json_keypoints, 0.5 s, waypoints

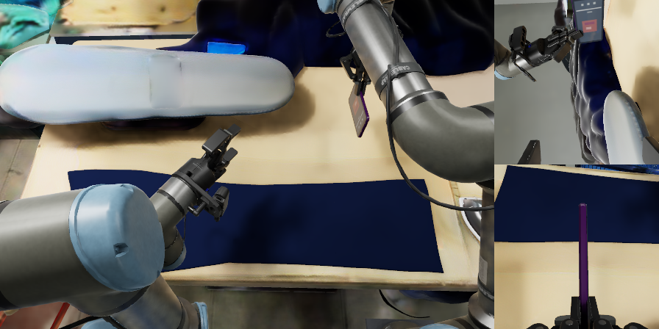R 625 -243 202, -58 7 -81, -2 99 10, 9. L 439 74 263, 79 -59 -16, -9 15 -98, 87. Camera 15 5 960, 46 5 -89, 3 -100 -5
{"right": {"points": [694.3, -251.5, 299.4, 625.1, -257.4, 200.5, 624.4, -228.6, 203.5]}, "left": {"points": [343.6, 144.0, 282.3, 434.1, 81.8, 210.1, 443.8, 65.9, 315.8]}}

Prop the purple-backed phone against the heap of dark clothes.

{"right": {"points": [753.4, -302.4, 273.0, 705.5, -342.3, 169.6, 687.1, -323.5, 174.3]}, "left": {"points": [343.6, 143.9, 282.6, 434.1, 81.6, 210.3, 443.8, 65.7, 316.3]}}
